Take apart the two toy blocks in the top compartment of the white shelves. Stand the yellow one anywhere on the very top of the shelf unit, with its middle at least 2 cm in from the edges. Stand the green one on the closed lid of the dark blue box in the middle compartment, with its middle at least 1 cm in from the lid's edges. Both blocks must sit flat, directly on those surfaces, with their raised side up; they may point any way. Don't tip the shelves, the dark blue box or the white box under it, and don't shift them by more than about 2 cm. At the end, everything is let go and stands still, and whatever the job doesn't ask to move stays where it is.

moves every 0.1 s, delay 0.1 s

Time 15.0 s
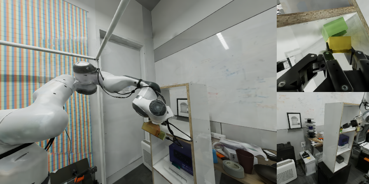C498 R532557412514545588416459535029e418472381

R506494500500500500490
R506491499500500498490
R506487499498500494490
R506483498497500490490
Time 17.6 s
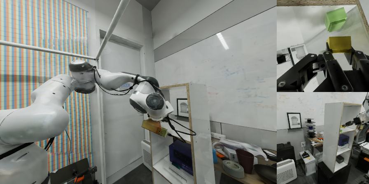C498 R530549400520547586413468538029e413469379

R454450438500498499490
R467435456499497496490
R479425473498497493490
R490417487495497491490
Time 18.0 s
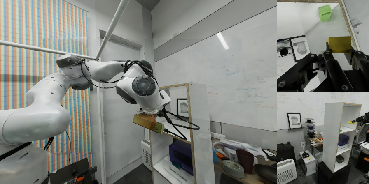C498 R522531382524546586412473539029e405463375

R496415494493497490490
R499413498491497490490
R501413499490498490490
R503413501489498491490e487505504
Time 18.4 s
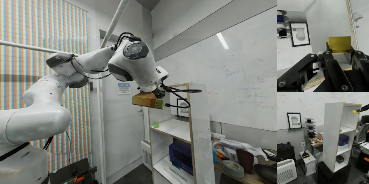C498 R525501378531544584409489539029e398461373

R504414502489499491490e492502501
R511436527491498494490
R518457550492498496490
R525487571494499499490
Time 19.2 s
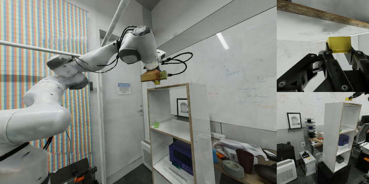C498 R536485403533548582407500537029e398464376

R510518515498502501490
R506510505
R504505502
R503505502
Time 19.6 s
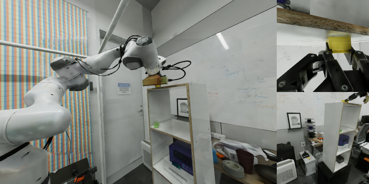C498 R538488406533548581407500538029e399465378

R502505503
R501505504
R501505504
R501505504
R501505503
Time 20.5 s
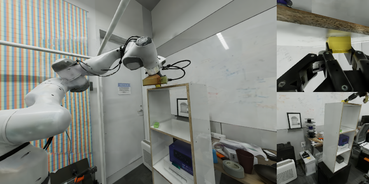C498 R538488407534549580408501539029e399467379

R499505500
R499505500
R499504500
R499504500
R499504500
R499504500
R499504500
R499504500499499501540
R499503500499499501540
R499501500499499501540
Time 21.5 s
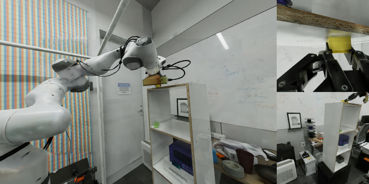C498 R539490407534549580408500539041e399467380

R499494498500500500540
R492490483500499500540
R485488469500499500535
R476485446500499500526
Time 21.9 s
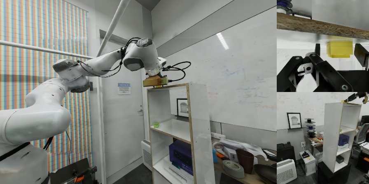C498 R539490405534551579408500540071e399467379

R466482430501498499518
R462499432503498498509
R461518442505498498500
R466547470507497498500
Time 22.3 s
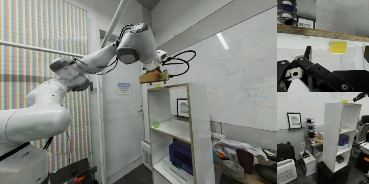C498 R532492384536551578409500541089e398466378

R471566494507497497500
R475575510508497497500
R481577517509498496500e485495494
R485577517508500495500e492492491
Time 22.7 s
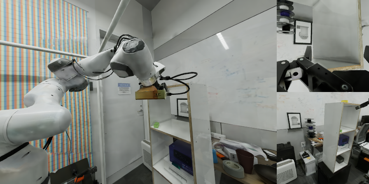C498 R526516385535547581408499540089e396467379

R487575516509500494500
R487573516510500495500
R488572517511499495500
R491560515510499496500
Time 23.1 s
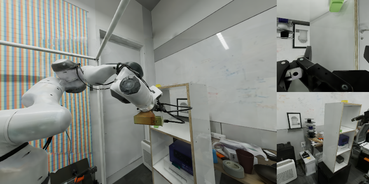C498 R523539389536543583408500540089e397468380

R495549513510499496500
R499523509509500496500
R501503507508500496500
R501490506507500496500
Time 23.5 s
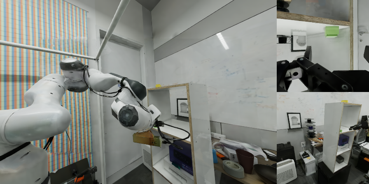C498 R522555391537540584408499540089e404467379

R500486507506499496500
R500487507505499497500
R500488506504499497500
R499489506504499498500
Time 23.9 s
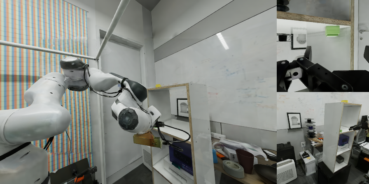C498 R522554391537537585408500540089e405465377

R500490504503500498500
R500492503
R500495502
R499498501
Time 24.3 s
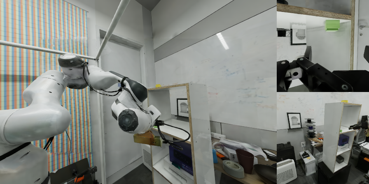C498 R522551392538534586408500540089e405463375

R498501501
R498502500
R499503499
R499502498
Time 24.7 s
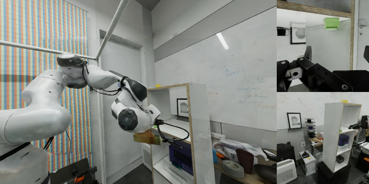C498 R522551393537534586408500540089e405462375

R499502497
R499502497
R499502498
hold
hold
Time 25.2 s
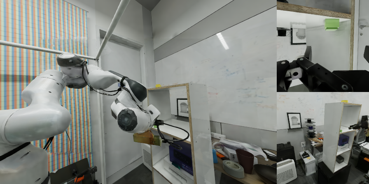C498 R522552392538534586408500540089e405462375

hold
hold
hold
hold
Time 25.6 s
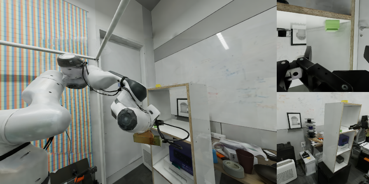C498 R522552392538535586408501540089e405463375

hold
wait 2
R503504508
R506509514
R511517525
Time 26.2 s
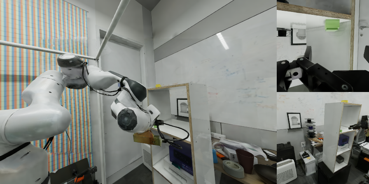C498 R522552394538534586408500540089e405464376

R517524533
R522526534
R525526533
R523520526498501500464
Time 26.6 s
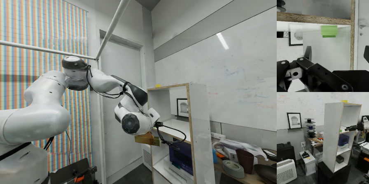C498 R524558403537533587408499539089e407466378

R521515519498501499464
R518510514498501499460
R516507511499501500467
R515506510499501500477
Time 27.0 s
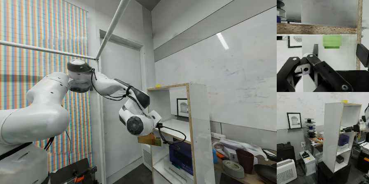C498 R527561408537534587408500539059e409469381

R515506510499501500486
R513505508499501500495
R512504506
R511503504
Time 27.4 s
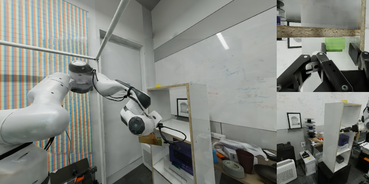C498 R528562410537534587408500539045e410470381

R510503502
R510503502
R510503502
R508502502
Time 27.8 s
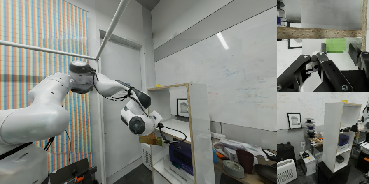C498 R529563410537534586408500540045e411470381

R506500502
R503499501
hold
hold
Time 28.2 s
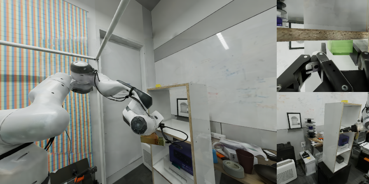C498 R531563411538534586408500540045e412471381

R498499500
R498499500
R498499500
R498499500
R498499500
R498499500
R498499500
R498500500
R498500500
R498500500
R498501499
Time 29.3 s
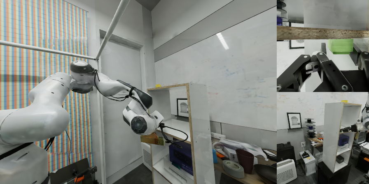C498 R531563411538534586408500540045e412470381

R498501499
R498501499499500500460
R498501500499500500460
R498500500499500500460
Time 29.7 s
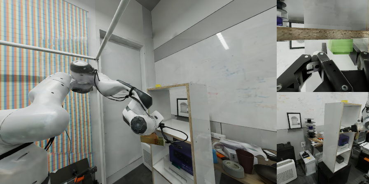C498 R531563410538534586409500541033e412470381

R498499501500500500467
R496493491500500500468
R494486481500500500468
R483486465500499500468
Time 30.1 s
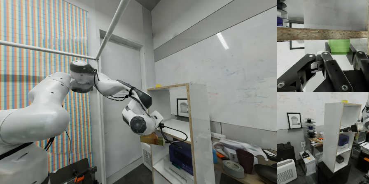C498 R530563409538535585409500541032e411469380

R474487453
R466489446
R461491444503499499490
R466497443503501498490
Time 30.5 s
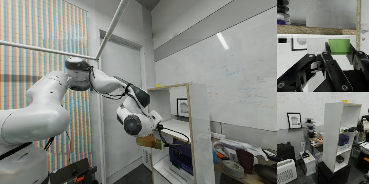C498 R523561394538537585409499541032e410466377

R472503443503503498490
R495517450502507497490
R516529456502511497490
R535537461502514497490
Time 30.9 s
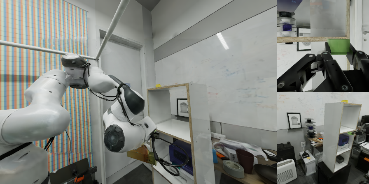C498 R518568376545538581413498549032e416464375

R546541464503516496490e564520500
R547537469502515496490e557524501
R545533473501514496490
R534521482500509497490
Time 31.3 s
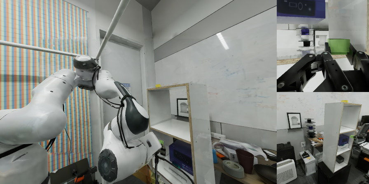C498 R527579368557535574421498561032e428467374

R524513489499505497490
R517507494499502498490
R513504495498502498490
R512504495499502498490
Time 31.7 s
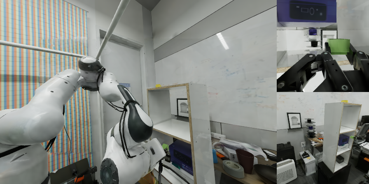C498 R529581367558534574422498563032e432469374

R512503494499502498490
R509504495
R507503496
R504502498
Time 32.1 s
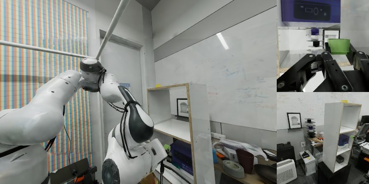C498 R532582366560535572423500564032e433471375

hold
R499498501
R498497501
R498497501
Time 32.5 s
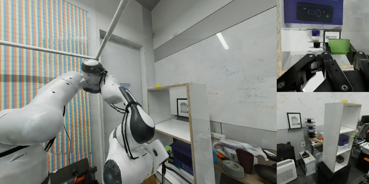C498 R532583365560535572423501564032e433472376

R498497500
R499498500
R499498499
R498499499
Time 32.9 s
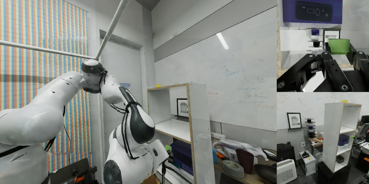C498 R532582366560534572423500564032e433472375

R498499499
R498499499
hold
hold
hold
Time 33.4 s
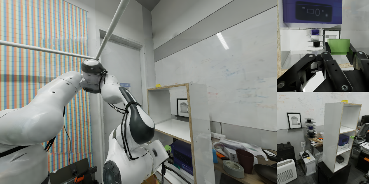C498 R532582365560534572423500564032e434473376

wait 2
R509503509
R517508517
R531515531
R543524541
R549527546
R551527548497500502490e519525508
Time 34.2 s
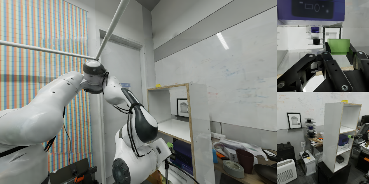C498 R542584377561531573423499564032e436475377

R550524549497500502490e518523507
R549520549497500502490
R544520541
R538522535
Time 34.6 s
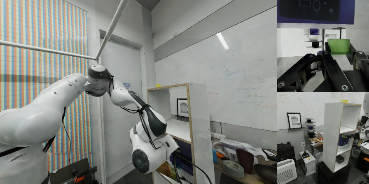C498 R553587389560532574422500563032e439480378

R526527522498501501490
R517529512497501502490e516519502
R511525505497501502490e513514500
R508518502498502501490
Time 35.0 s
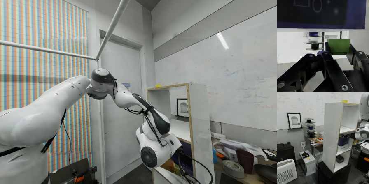C498 R557591395559533574422499563032e441484379

R507511502
R506509503
R505509504
R505509504
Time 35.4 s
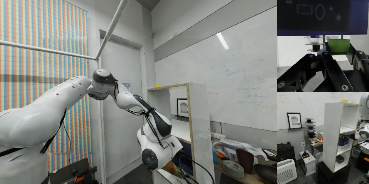C498 R558592394560533573423499564032e443485379

R504508503
R503506502
R502504500
R501503499
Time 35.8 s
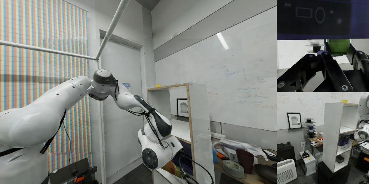C498 R559594395560533572423500564032e443485379

R499503499
R499503499
R499503499
R499503499
R499503499
R499503499
R499503499
R499503499
R499502499
R499502499499500501539
R499501499499500501539
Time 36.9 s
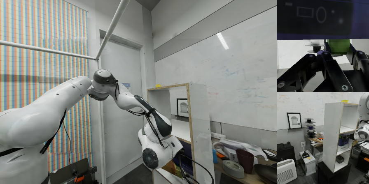C498 R560594395560533572423500564032e443486379

R499499499499500501539
R499492502501499500530
R491490495501498500522
R483489487501498500513e497483491
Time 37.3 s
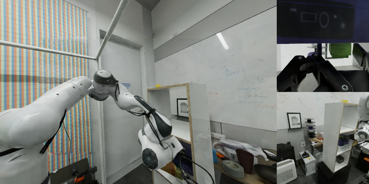C498 R560595394561535571424501565066e443486379

R472487473501498500505e496477488
R461485462
R452484453502498500500
R447481451503498500500
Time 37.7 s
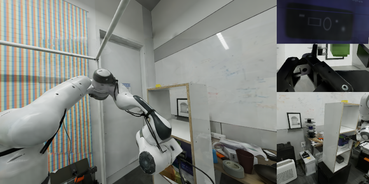C498 R554597384561537569424502566071e443484378

R451476461505498500500
R457472470506497499500
R470472486506497499500
R480473497506497498500e492479489
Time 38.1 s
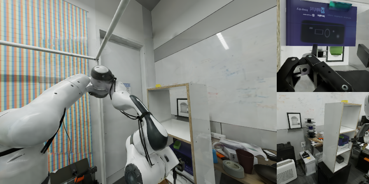C498 R543597371561539569425502566071e443481376

R487475505506497498500
R490476509506497499500
R490477509506497499500
R491478509506497499500
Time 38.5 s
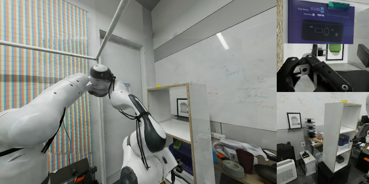C498 R542595371561537570424502565071e443478374

R492480507505498499500
R494486504503499500500
R496492502
R498497501
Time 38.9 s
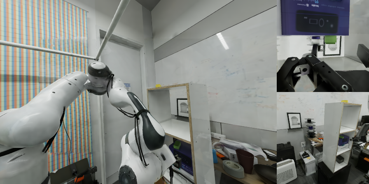C498 R540591372560534572423500564071e442476373

hold
R501503500
R502504499
R502503500
R502503500
R502503500
R502503500
R502503500
R502503500
R502503500
R502503500
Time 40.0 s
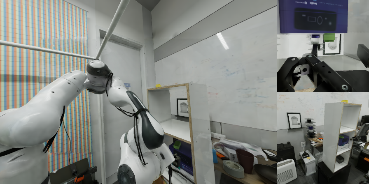C498 R540590372560534572423500564071e441475373

R501502500
hold
hold
hold
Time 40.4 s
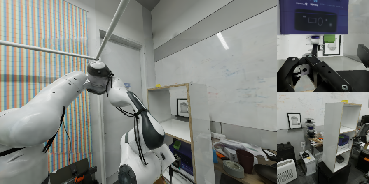C498 R540591372560535572423500563071e441476373

hold
hold
hold
hold
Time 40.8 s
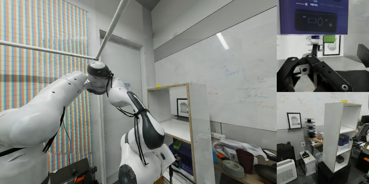C498 R540591372560535572423500563071e441476373

done
